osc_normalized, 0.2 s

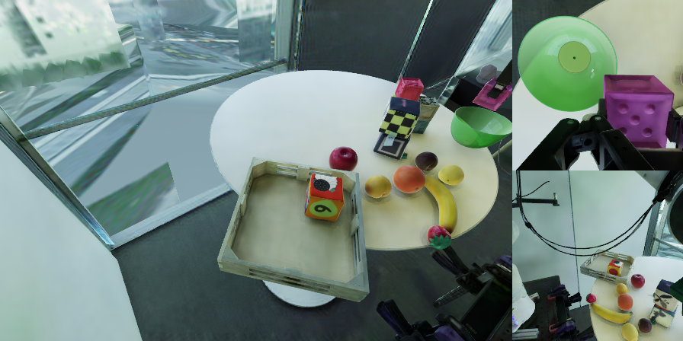R 469 -402 203, 4 1 -100, -10 99 1, 50. Camera 315 448 518, 58 -38 -72, -55 -84 0

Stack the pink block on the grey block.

[0.161, 0.028, -0.017, 0.004, 0.000, 0.217, 0.78]
